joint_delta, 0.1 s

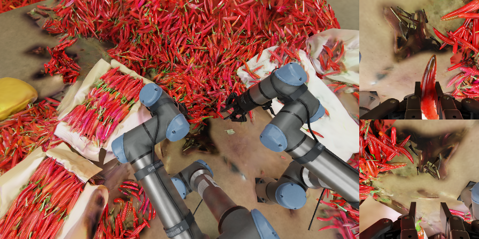R joints -43 -80 -102 -73 111 124, 349 51 351, -11 42 -90, -96 -26 0, 32. L joints -56 -63 -112 -110 69 -55, 320 221 314, 0 -43 -90, 100 2 -1, 18. Camera 98 248 1024, 31 2 -95, 4 -100 -1

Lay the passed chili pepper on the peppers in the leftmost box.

R427554446487515463501 L640506515445529602499
